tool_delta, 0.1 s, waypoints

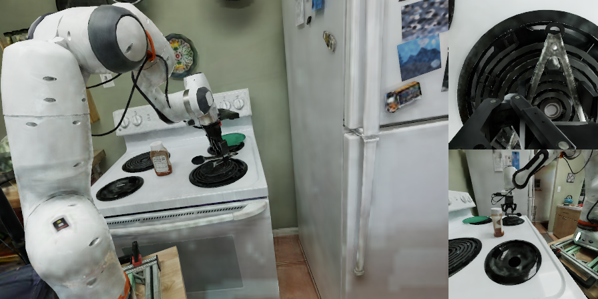R -73 407 899, 14 99 7, 44 0 -90, 59. Camera 466, -6 38 92, 99 16 0

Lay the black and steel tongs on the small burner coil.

R499501506500500500460
